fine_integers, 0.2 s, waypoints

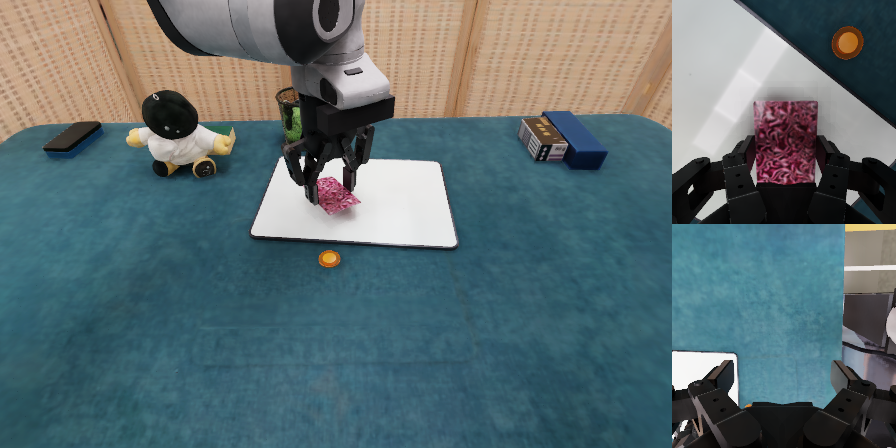R 337 -255 310, 2 1 -100, -100 0 -2, 85. L 554 24 42, -2 -1 -100, -57 82 1, 53. Camera 107 -14 368, 75 5 -66, 6 -100 -1
33700,-25463,31020,-22066,22131,-134,8494,55438,2368,4213,9259,-29787,7,5319

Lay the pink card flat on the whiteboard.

33698,-25464,31017,-22066,22132,-133,8493,56237,1998,2992,9454,-30004,-32,5304
